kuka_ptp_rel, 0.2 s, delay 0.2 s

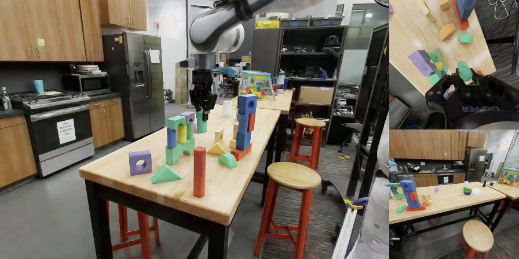R joints -9 1 5 -114 0 115 -77, 561 -41 206, 0 -1 -100, -96 29 0, 38. Camera 88 582 399, 60 -74 -30, -77 -63 1

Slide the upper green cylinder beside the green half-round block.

PTP_REL {A1 -0.27, A2 -1.31, A3 -0.18, A4 -4.72, A5 0.26, A6 3.53, A7 4.39}
GRIP(0.0)
